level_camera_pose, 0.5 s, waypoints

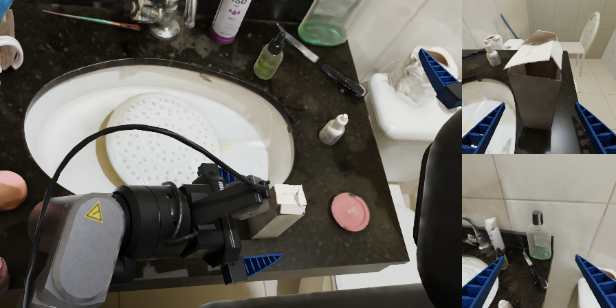R 461 501 485, -39 27 88, 91 2 40, 101. L 243 691 285, 91 33 26, 27 3 -96, 101. Camera 721, 24 85 47, 96 -27 0
R615625371461527588591502540101 L561673321591533526527503404101

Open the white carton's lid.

L561672321591533526527503404060
